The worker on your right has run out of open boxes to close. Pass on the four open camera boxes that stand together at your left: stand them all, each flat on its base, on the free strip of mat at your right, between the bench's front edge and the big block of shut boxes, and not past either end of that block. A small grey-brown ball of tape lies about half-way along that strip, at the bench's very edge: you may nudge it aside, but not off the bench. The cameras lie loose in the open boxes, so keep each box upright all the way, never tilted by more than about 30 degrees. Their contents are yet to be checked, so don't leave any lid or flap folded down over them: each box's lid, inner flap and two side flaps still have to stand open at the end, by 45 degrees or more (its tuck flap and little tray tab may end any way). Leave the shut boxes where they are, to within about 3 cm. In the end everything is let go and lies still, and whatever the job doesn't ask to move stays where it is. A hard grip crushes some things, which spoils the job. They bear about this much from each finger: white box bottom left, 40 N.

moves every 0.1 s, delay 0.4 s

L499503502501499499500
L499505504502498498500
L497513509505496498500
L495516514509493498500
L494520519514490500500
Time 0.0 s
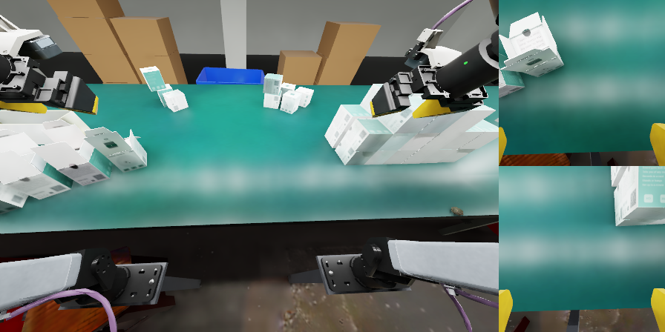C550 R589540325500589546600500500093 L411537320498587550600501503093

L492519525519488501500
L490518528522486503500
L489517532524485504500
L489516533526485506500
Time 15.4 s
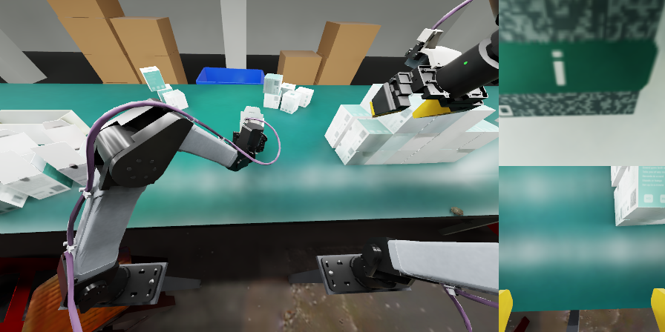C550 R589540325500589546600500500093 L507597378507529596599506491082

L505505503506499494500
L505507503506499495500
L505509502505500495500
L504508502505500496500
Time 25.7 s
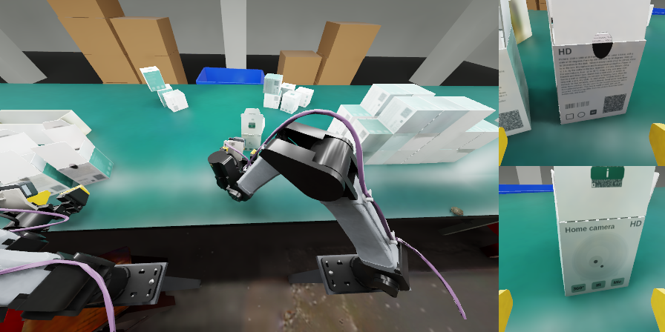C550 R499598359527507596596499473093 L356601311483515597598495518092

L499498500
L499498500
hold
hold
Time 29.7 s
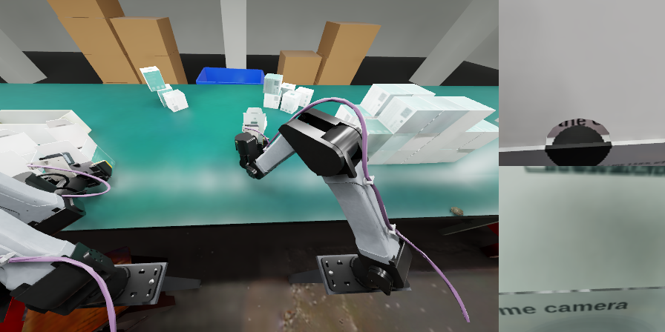C550 R511603382514517598599495487093 L356601337467515593594496534092

R494478499503496504490 L495497498501497502490
R494480501504497504490 L495497498501497502490
R496481502504499504490 L496497499501497502490
R498483502504500503490 L496497499501498502491
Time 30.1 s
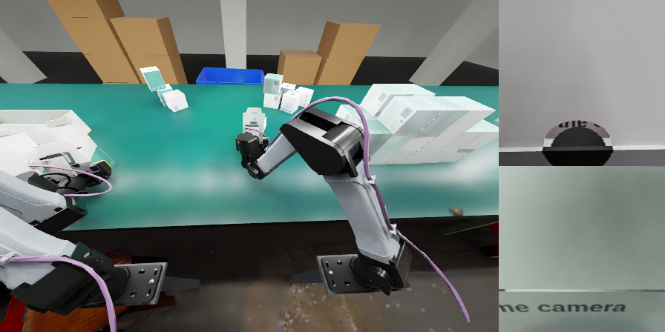C550 R510603382510518598599496490088 L355601337464515592593496536087

R500486501503501503491 L498497499500499501492
R500491501503501502495 L499497500500500501495
R500495501502501501495 L500497500500500501495
R500498500501501501495 L501497501500501501505
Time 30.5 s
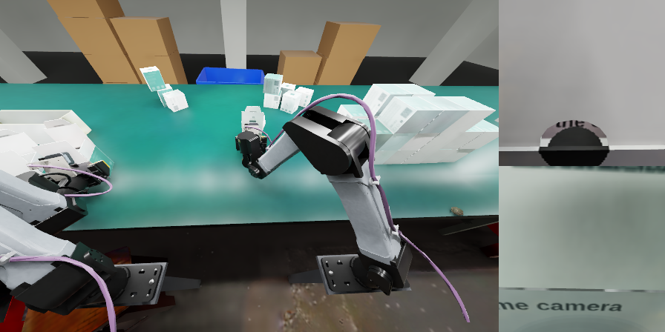C550 R508601382506518598600497495082 L354601336462515591592496539081

R501499500501501501505 L501498501
L501498501
L501498501
L501498501
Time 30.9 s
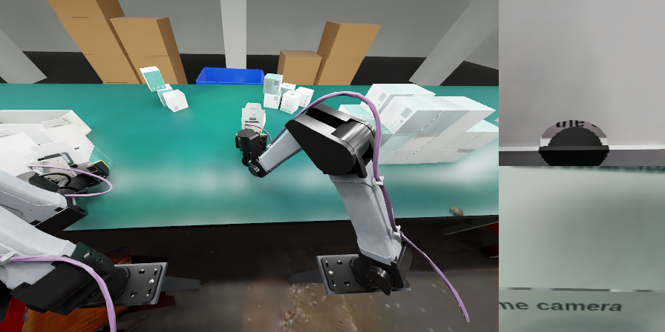C550 R508598382505516599600498495082 L353601336461515591592496540080

L501498501
R501502500 L501498501
R501502500 L500498500
R501502500 L500498501
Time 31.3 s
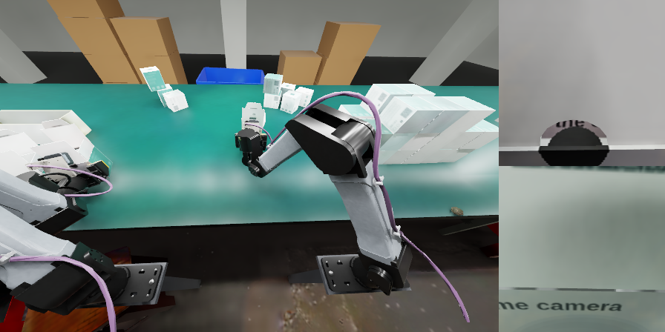C550 R508598382505515599600499495082 L353601336461515591592496540080

R501501500 L501498501
R501502500 L501498501
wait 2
L501498501
hold
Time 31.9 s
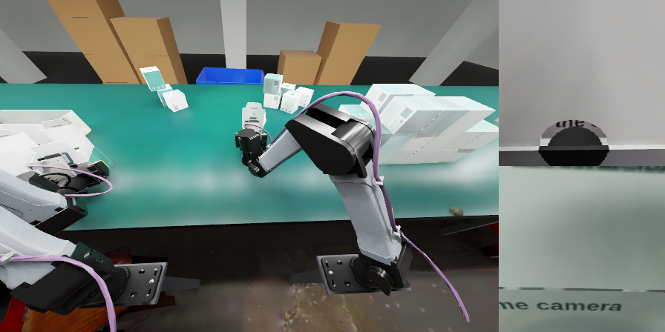C550 R508598382506515599600499494082 L353601336461515591592497540080

hold
hold
R500498500 L500496500
R501494500 L501494500
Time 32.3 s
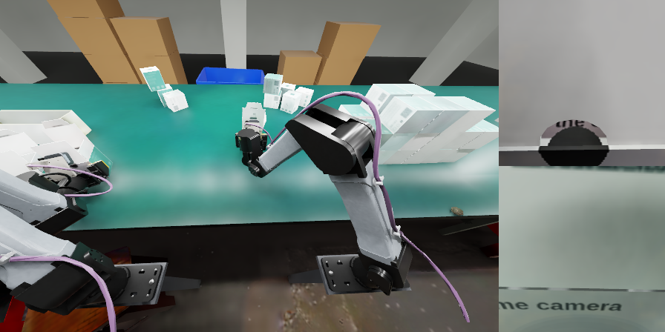C550 R508598382506515599600499494082 L353601336461515591592497540080

R505484498 L504488501
R508474497 L507483502
R516465490500502499500 L513476504
R523461486499504499500 L520475505
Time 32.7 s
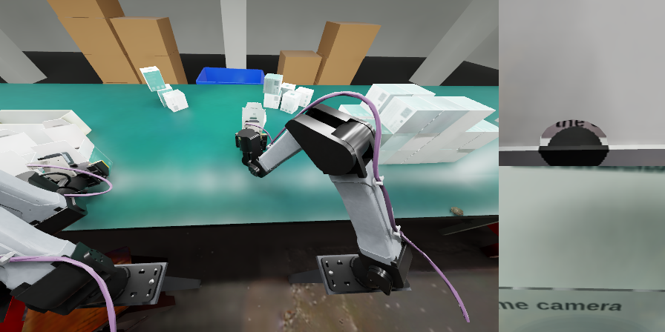C550 R508598382506515599600499494082 L353601336461515591592497540080

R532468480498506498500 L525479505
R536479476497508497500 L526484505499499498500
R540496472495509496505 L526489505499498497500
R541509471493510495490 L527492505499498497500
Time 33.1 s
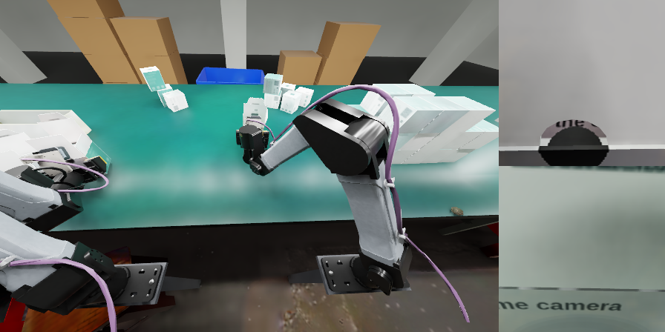C550 R510591381506513599600501494082 L355595338463514592593498538080

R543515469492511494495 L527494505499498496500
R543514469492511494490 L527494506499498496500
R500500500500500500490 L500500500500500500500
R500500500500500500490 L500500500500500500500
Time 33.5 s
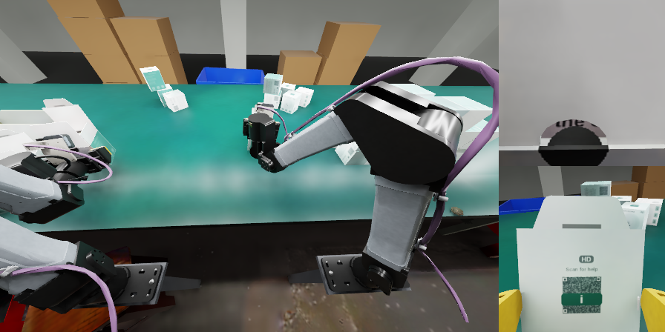C550 R519576374512508599599505488077 L364587342466512593594500534080

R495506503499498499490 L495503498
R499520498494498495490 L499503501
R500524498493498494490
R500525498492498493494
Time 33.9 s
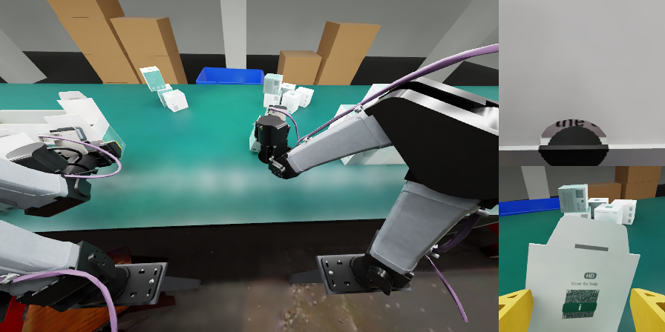C550 R527572368519507598598508480063 L372583345470513594595501530080

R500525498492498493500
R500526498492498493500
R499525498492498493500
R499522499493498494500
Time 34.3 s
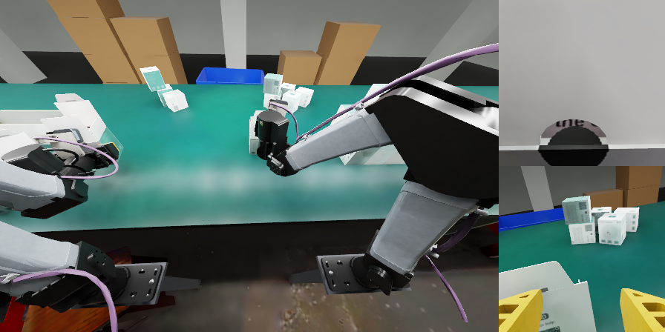C550 R526569368519503598597512481049 L371584344469514594595501532080

R498519500494499494500
R498516500495499495500 L499498501
R498513501496499496500 L499496500
R498509501497499498500 L499494500
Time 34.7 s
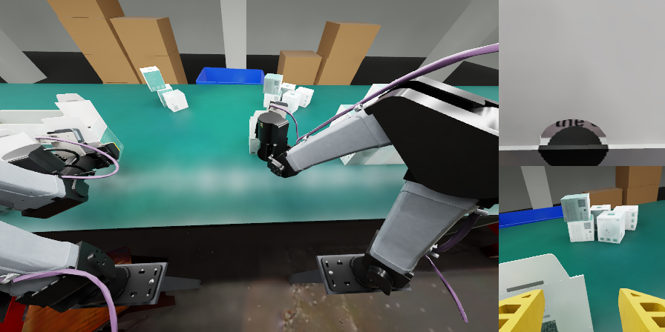C550 R527570368519505598598510481048 L371584344469514594595501531081

R498504500 L499495500
L499498500
hold
hold
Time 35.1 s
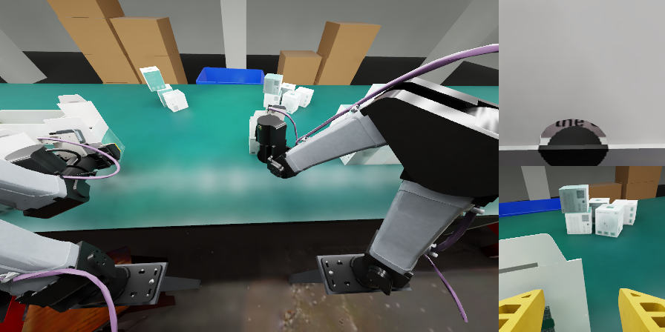C550 R527574368519508598598506480048 L371585344469514594595501531081

hold
hold
R499498497499500494540
R499498494498499487540
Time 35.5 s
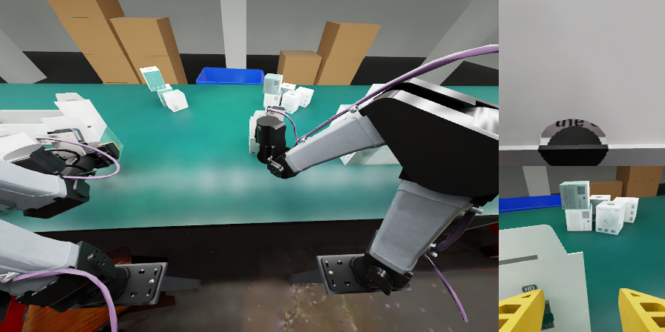C550 R526575368519509598598504481048 L371584344469513594595501531081

R499498490498499487527
R499498485499499491506
R499496482500499495500
R499491481
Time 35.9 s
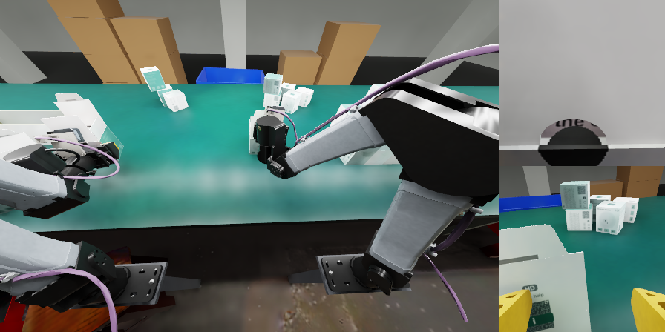C550 R526575368519509598598503481076 L371584344469513594595501531081

R501485481504501501500
R502479481505501503500
R504475476506501504500
R503472472507501505500
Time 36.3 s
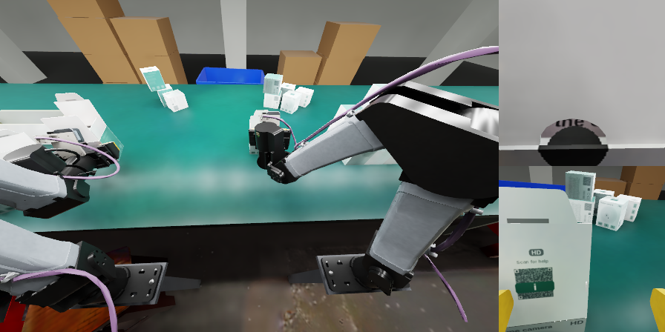C550 R525580364516513598598491485092 L371584344469513594595501531081

R502472464507499506500
R501473459507499507500
R502473456507498508500
R502472457508499509500
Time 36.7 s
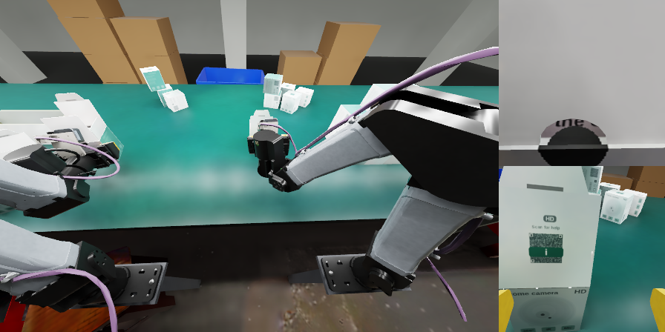C550 R524582358512515598599487490092 L371584344469513594595501531081

R503474457508499509500
R503475457507500510500
R504476457506500510500
R504477458506500511500
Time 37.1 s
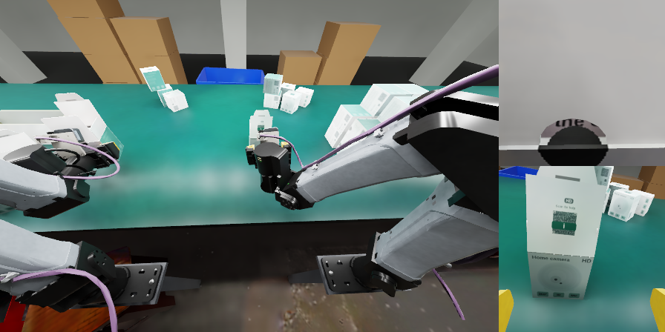C550 R521582344505515599599485498092 L371584344469513594595501531081

R506481458505500509500
R506487457503500507500
R507488458503500506500
R507489458502500506500
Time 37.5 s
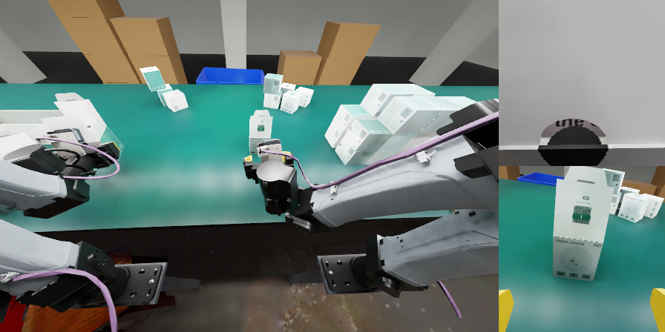C550 R519579330496513599599487506092 L371584344469513594595501531081

R508492459502501505500
R508493459501501504500
R509495459501501503500
R509496460501501503500
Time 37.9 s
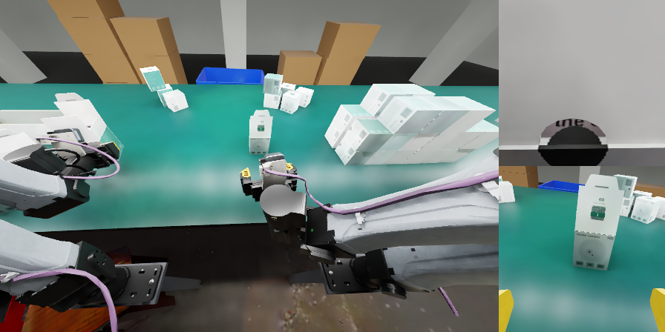C550 R516578317487511599599491514092 L371584344469513594595501531081

R507497463502500503500
R504496466502500503500
R501495477503501504500
R499496486503502505500
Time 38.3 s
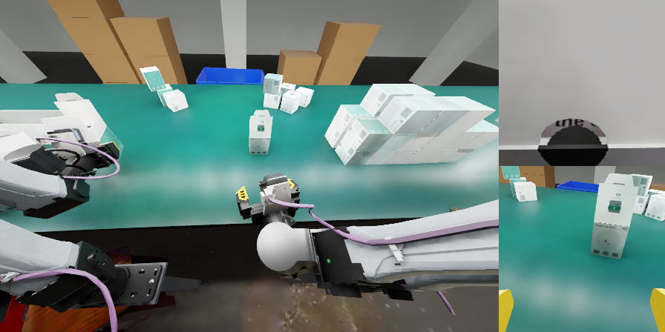C550 R513578300477512597597493524092 L371584344469513594595501531081

R498502504503505503500
R495504514502505502500
R492503527501507504500
R491504536500508504500
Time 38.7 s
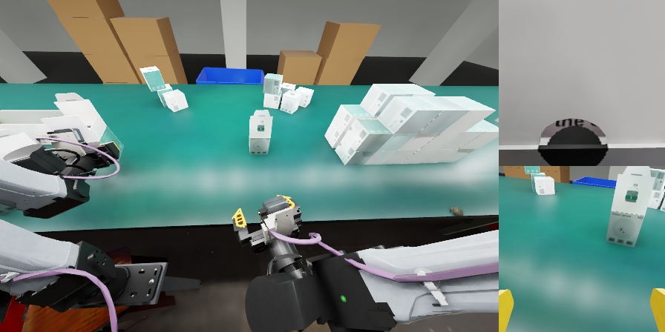C550 R511580288470513594595494531092 L371584344469513594595501531081

R491506540499509504500
R491505539499508504500
R489502540499508505500
R486498541499508507500
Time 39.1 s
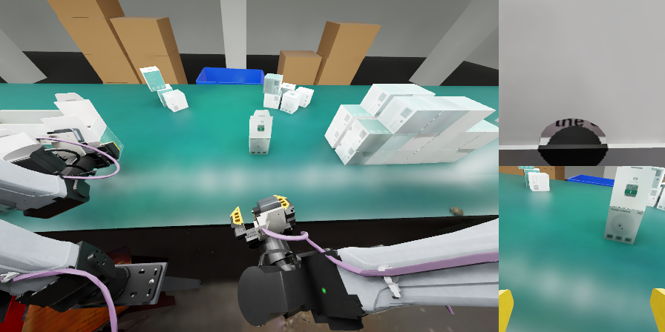C550 R509585293475514596596492526092 L371584344469513594595501531081

R487498542500509507500
R489499542500509507500
R491501542500509506500
R492501543501509505500
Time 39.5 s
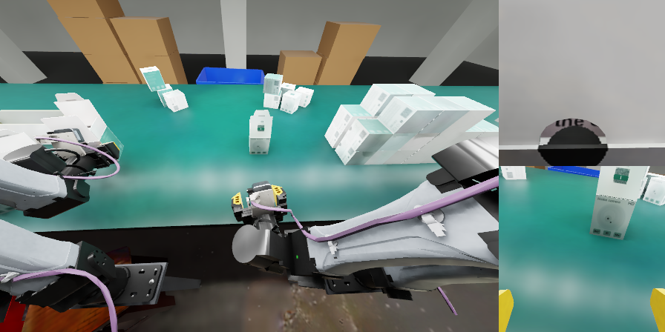C550 R510591306486517597598488516092 L371584344469513594595501531081

R493500543501509505500
R494501544501509505500
R495501544502509505500
R496502545502510504500
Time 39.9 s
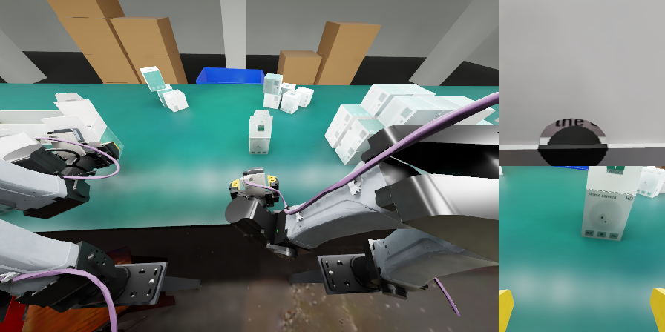C550 R508595320496520598599489506092 L371584344469513594595501531081

R496498530502507503500
R497497528502506503500
R499497525502505502500
R499501527502505501500
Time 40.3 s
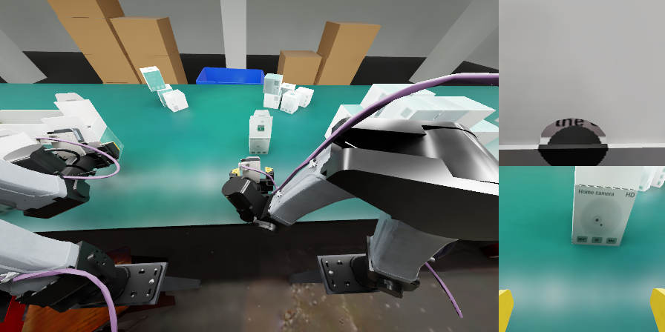C550 R508600333506521597599490496092 L371584344469513594595501531081

R501500522502505501500
R500498518502504502500
R498495516503503503500
R499495517503503503500
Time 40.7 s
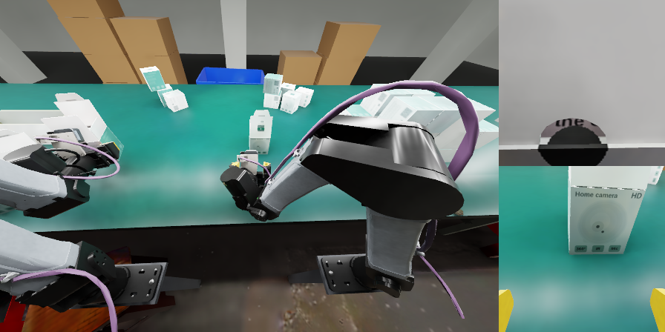C550 R508601341511521597599492491092 L371584344469513594595501531081

R501495516503503502500
R500494515503503503500
R498492513504503504500
R498492513504502504500
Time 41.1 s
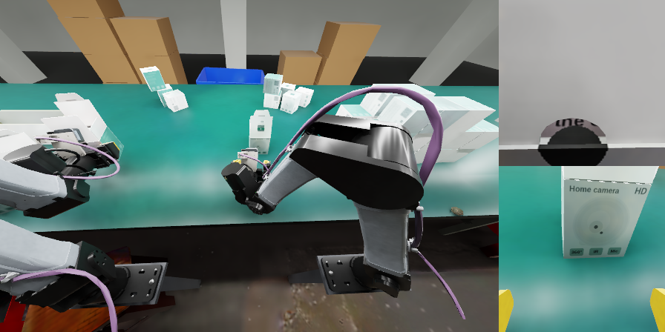C550 R509604346515522596599490487092 L371584344469513594595501531081

R500493513504502503500
R500493512504502503500
R499491510505502504500
R497489508505501504500
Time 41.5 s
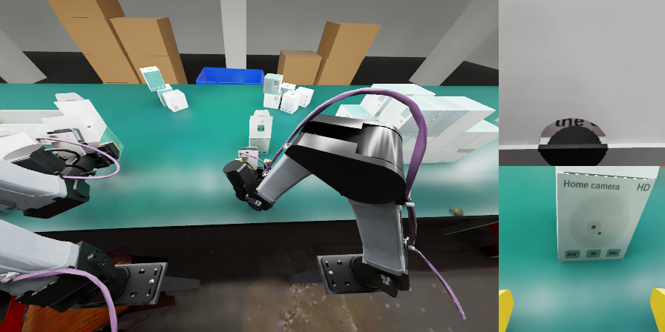C550 R510605349517522596598489485092 L371584344469513594595501531081

R496488507505501504500
R497489507504501504500
R497489506504502504500
R498491505503502504500
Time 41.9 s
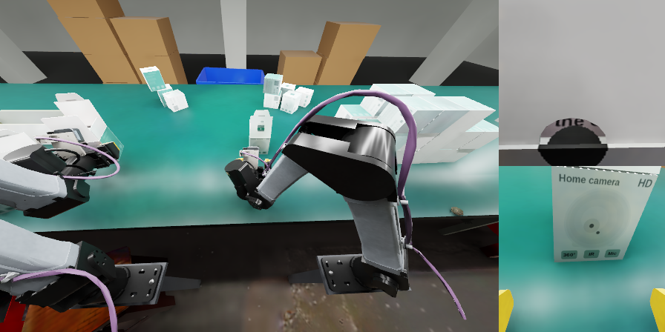C550 R511607351518522596598488485092 L371584344469513594595501531081

R499494504503501502500
R501497502
R502499501
R502500499
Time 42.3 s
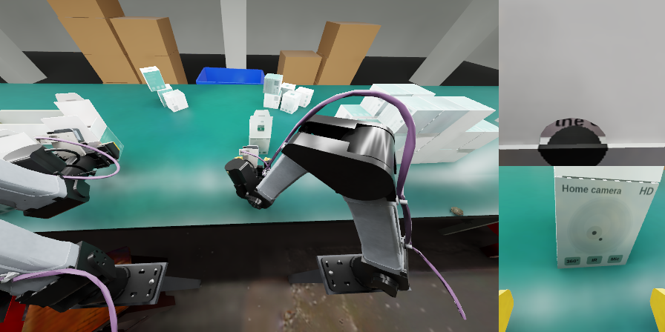C550 R510605352517521596598491485092 L371584344469513594595501531081

R502500499
R502500499
R502500499
R502500499
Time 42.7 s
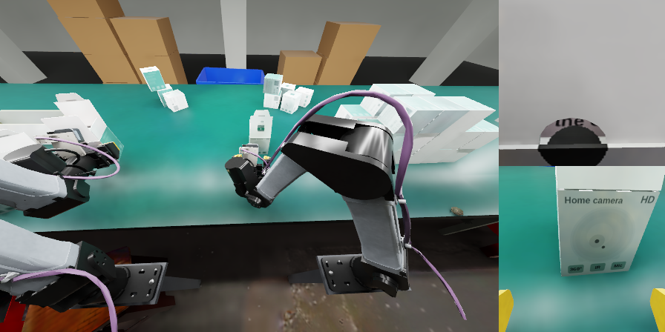C550 R509604353517519597599493484092 L371584344469513594595501531081

R502500499
R502500499
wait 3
R500494503501502504500
R499488507504503507500
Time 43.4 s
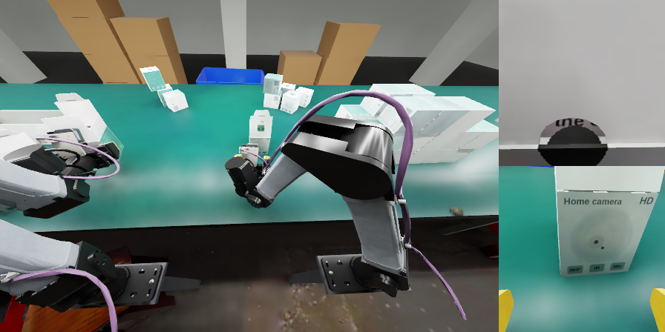C550 R510604353517519597598493484092 L371584344469513594595501531081

R499484512505503507500
R499480516505503506500
R500482517505502505500
R501486516503501503500
R503490515502500503500
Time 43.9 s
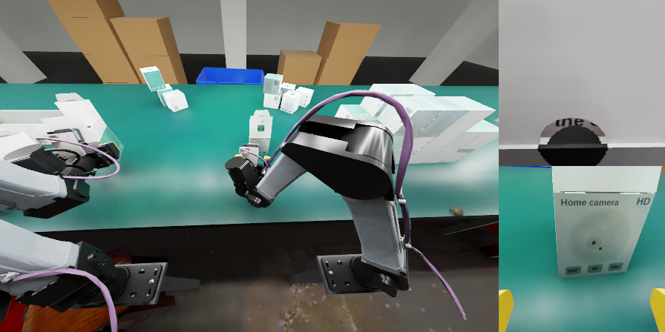C550 R510603353518518597598493483092 L371584344469513594595501531081

R503493515502499502500
R502493515502498503500
R501494515501497503500
R500497515501496503500
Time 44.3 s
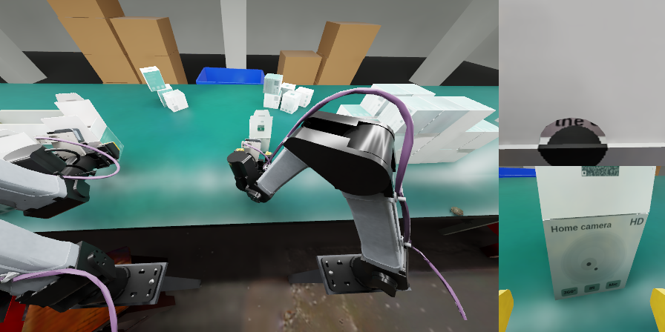C550 R512600357521516597598497479092 L371584344469513594595501531081

R499498515500495502500
R498498515500495502500
R498499515500494502500
R498499515500494502500
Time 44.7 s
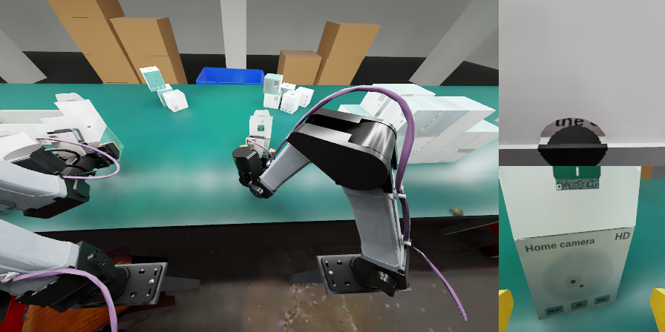C550 R516599361525514596597497475092 L371584344469513594595501531081

R499499516500495502500
R500499516500495502500
R500499516501495502500
R495498518501493503500
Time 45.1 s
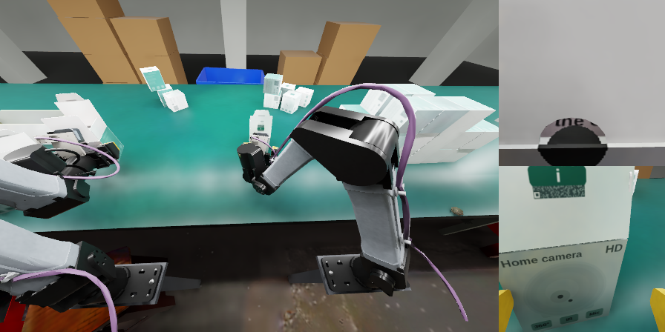C550 R519599364525514596597497476092 L371584344469513594595501531081

R491498520501491503500
R486497521501488503500
R483497520501486503500
R483497515501488502500
